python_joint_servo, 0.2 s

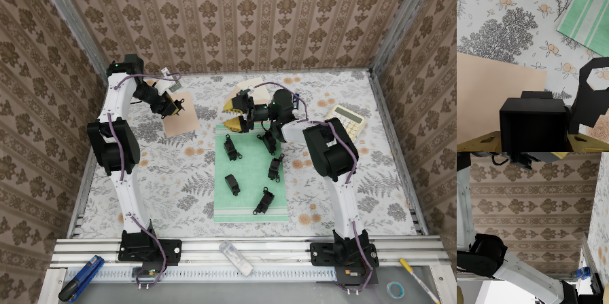R joints 25 132 81 64 -74 103, 400 59 180, -16 99 6, -4 5 -100, 78. L joints 6 128 122 -76 35 61, 472 258 141, 17 -56 -81, -86 -48 15, 30. Camera -146 -2 943, 47 6 -88, 3 -100 -5
right.servo_j([0.432, 2.302, 1.412, 1.111, -1.287, 1.806])
right.gripper.move(0.078)
left.servo_j([0.106, 2.228, 2.123, -1.327, 0.619, 1.071])
left.gripper.move(0.030)

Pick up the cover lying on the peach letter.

left.servo_j([0.121, 2.054, 1.893, -1.160, 0.894, 1.112])
left.gripper.move(0.000)
